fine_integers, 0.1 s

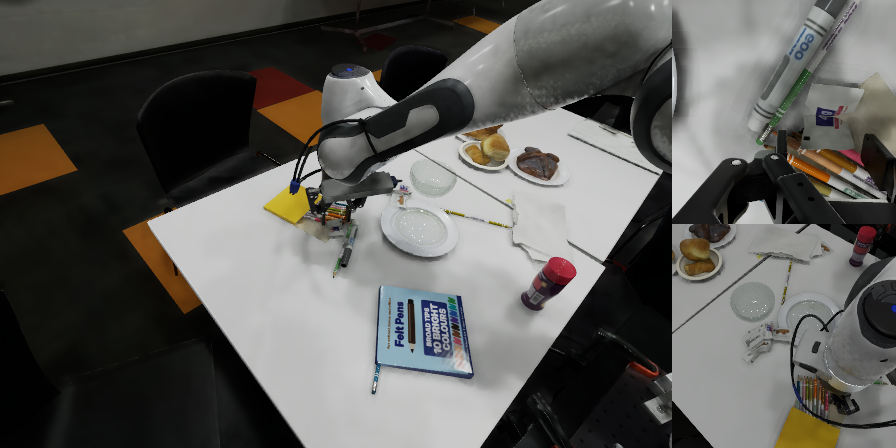R 711 148 22, -2 -2 -100, 34 94 -2, 58. Camera 256 525 603, 54 -45 -71, -57 -82 9
71053,14759,2233,-5429,-30806,307,5777

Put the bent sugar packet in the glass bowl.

70921,14965,2137,-5501,-30909,125,5760
